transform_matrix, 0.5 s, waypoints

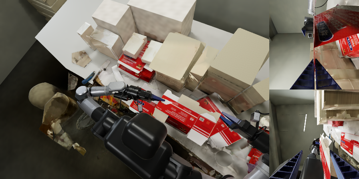R 362 -275 331, 22 98 0, 0 0 -100, 69. L 282 24 294, 20 -98 1, 0 0 -100, 5. Camera 117 -117 1176, 14 35 -92, 54 -81 -23
right matrix: 0.975 0.001 0.221 0.362 -0.221 -0.005 0.975 -0.275 0.002 -1.000 -0.004 0.331; gripper: 0.069
left matrix: -0.981 0.004 0.196 0.282 -0.196 -0.005 -0.981 0.024 -0.003 -1.000 0.006 0.294; gripper: 0.005

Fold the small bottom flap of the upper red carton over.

right matrix: 0.975 0.001 0.223 0.336 -0.223 -0.004 0.975 -0.269 0.002 -1.000 -0.004 0.354
left matrix: -0.981 0.003 0.195 0.282 -0.195 -0.004 -0.981 0.023 -0.002 -1.000 0.005 0.294; gripper: 0.000
